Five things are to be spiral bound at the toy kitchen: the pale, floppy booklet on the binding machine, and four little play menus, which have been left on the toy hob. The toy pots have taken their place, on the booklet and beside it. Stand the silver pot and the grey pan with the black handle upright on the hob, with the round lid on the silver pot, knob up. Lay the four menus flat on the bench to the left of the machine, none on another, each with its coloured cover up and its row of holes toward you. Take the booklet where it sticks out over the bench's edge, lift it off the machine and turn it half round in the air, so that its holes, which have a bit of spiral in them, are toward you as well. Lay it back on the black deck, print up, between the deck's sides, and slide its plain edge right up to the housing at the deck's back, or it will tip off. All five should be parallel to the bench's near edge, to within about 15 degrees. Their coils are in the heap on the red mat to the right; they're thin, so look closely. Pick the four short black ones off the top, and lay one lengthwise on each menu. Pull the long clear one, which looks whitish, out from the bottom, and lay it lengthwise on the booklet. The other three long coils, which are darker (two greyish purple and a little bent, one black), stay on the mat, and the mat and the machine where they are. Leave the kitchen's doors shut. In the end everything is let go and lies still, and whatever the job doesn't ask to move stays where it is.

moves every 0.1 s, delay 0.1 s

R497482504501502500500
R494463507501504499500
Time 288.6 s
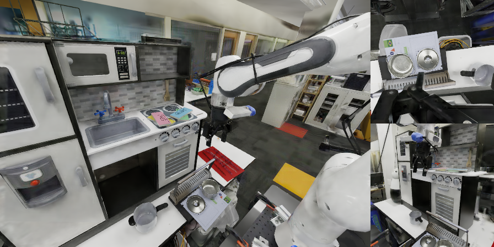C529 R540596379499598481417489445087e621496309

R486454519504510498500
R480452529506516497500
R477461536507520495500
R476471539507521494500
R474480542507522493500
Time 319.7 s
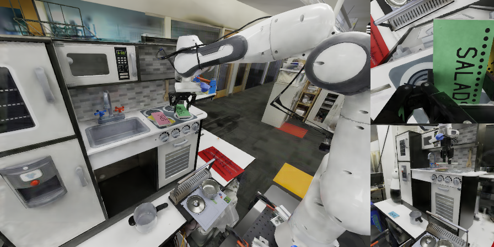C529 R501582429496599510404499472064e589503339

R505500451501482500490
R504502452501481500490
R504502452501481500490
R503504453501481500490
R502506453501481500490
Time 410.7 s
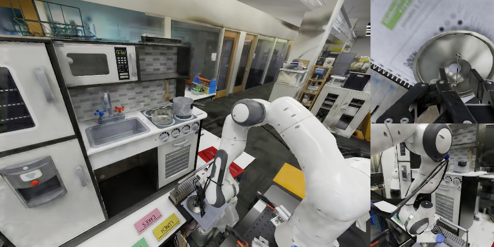C529 R531717392473596503486500401034e575558386

R500501500500501500466
R500500500500501500476
R499500499500500500485
R499500499500500500495
hold
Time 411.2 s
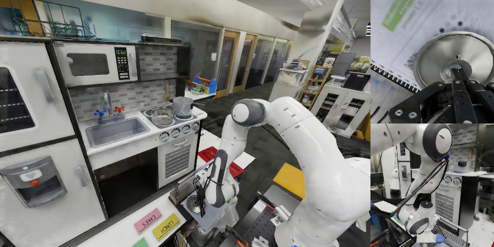C529 R531717392473596504486500401003e575557385

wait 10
R505483494
R510465488
R511442482500503499497
R511425477500505498497
R508414475501508497497
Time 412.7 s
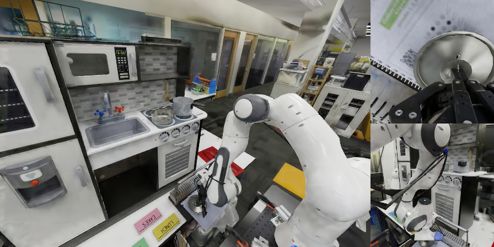C529 R532712390473596503486499401003e575552384

R507410473501509496497
R506433478500507496497
R503433480500508496497
R501431483501510496497
R493423489501511497497
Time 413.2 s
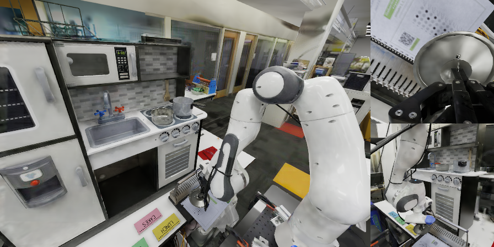C529 R532684381477597507476501403003e577524365

R485415493502512498497
R478412501502512500497
R475411507501512502497
R474413510500512503497
R475416512499511504497
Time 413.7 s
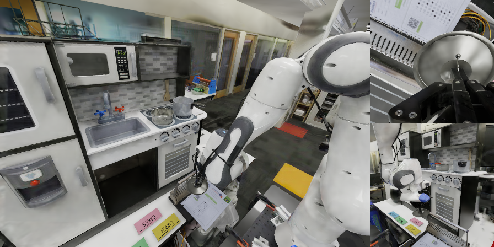C529 R525656381480597512463504407003e586504337

R479418516499511503497
R480419519499511502497
R481418521499510501497
R482418522500510501497
R484418524500509500497
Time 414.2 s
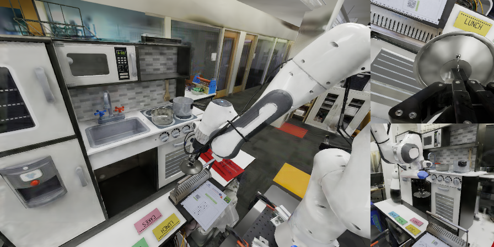C529 R515626384477597512451499413003e607497324

R486418526501509500497
R486419527502510499497
R485420528502510498497
R483421532503511498497
R481423536503511498497
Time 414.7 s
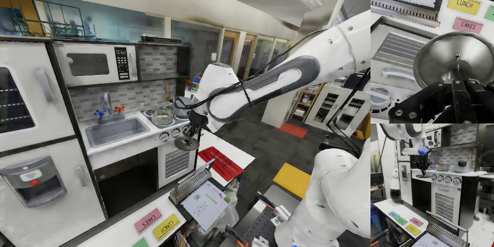C529 R508596389475596512442496418003e618496319

R476429544503512497497
R471435551503513497497
R468451555503512496497
R466468557503511495497
R466480557503511495497
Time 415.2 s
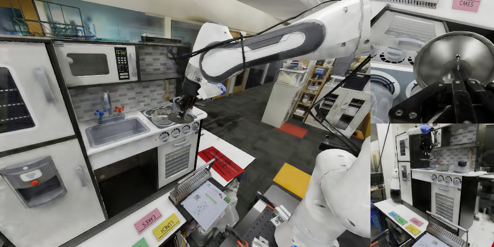C529 R500570399474595515433494426003e614496320

R465488557503511495497
R465490557503511495497
R465494557503510494497
R465497557503510494497
R474500547503508495497
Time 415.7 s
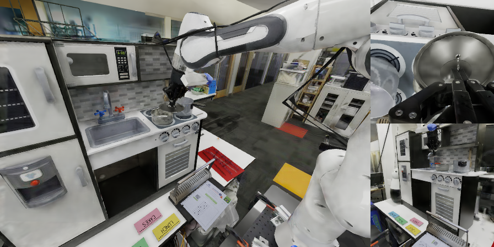C529 R488564412477596517426495433003e600498328

R476507544503507495497
R480511541503506495497
R482512539503506496497
R488510533503505496497
R492511529503504496497
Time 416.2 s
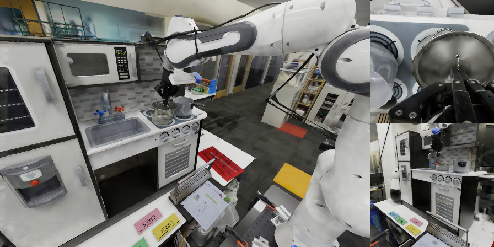C529 R480567421480596518423496437003e589502335

R494511526503504496497
R496512524503504497497
R497512524503503497497
R497511523504503497497
R496510524504503498497
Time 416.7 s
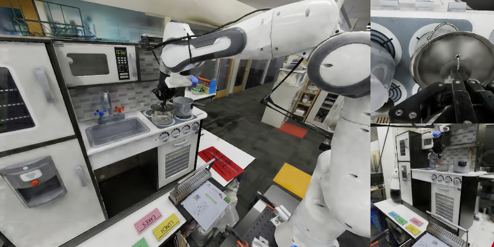C529 R478571423481597518422497438003e585504337

R495510524504503498497
R495510525504503498497
R496508524504502499497
R497506523504502499497
R497503522504502499497
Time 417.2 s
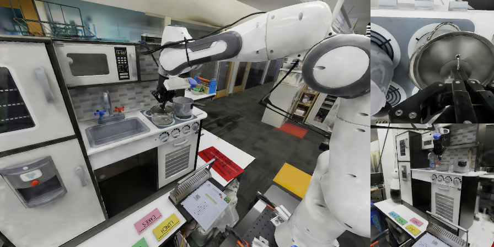C529 R477574424482597518421497438003e584505338

R498502521504502499497
R498502521504502499497
R498502521504502499497
R498503519504502499497
R498503513503502499497
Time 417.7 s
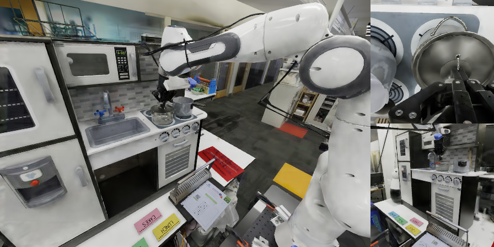C529 R477574426483597519421498439003e583505339

R498501506
hold
R500498499
R501498498
R502499499
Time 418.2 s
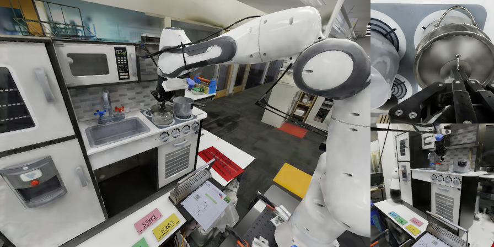C529 R476574429484596522420500440003e581507341

R503500498
R503500498
R503500498
R503500498
R503500498
R503500498
R503500498
R503500498
R503500498
R503500498
R502501498
R502501499
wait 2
